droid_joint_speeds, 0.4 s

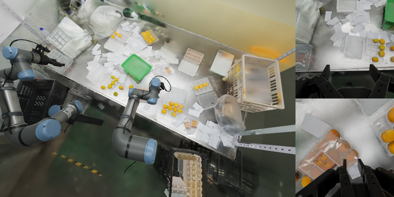R joints -79 -95 -112 -62 90 41, 502 -394 139, 0 0 -100, -51 -86 0, 27. L joints -48 -56 -111 -84 71 42, 385 409 396, 45 -5 -89, -8 -100 1, 87. Camera 147 -480 1223, 27 11 -96, 38 -92 0

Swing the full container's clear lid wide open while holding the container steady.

[0.00, 0.00, 0.00, 0.00, 0.00, 0.00, 0.69, -0.56, -0.46, 0.09, 0.41, 0.00, 0.63, 0.01]
